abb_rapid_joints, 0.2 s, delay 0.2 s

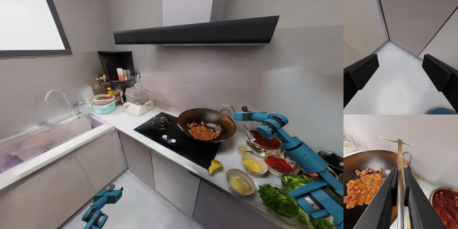R joints 152 -64 48 85 21 -65 -146, 747 -449 305, 90 5 -43, 6 -100 2, 7. L joints -81 -93 100 -80 22 26 -25, 527 408 -218, 74 -1 -67, 1 -100 3, 72. Torso joints 237. Base. Camera 54 2 701, 87 0 -50, 0 -100 1
T_ROB_R: MoveAbsJ [151.5,-64.4,48.4,85.0,20.7,-64.6,-145.8], vmax, fine, tool0;
T_ROB_R: g_MoveTo 7.5;
T_ROB_L: MoveAbsJ [-81.2,-93.2,100.3,-80.4,22.3,26.1,-25.0], vmax, fine, tool0;
T_ROB_L: g_MoveTo 72.0;
Set_torso [236.9];
Set_base [0.0,0.0,0.0];

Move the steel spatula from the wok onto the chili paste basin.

T_ROB_R: MoveAbsJ [148.6,-49.2,47.5,95.3,27.3,-52.7,-148.2], vmax, fine, tool0;
T_ROB_R: g_MoveTo 0.0;
Set_base [0.0,0.0,-0.2];
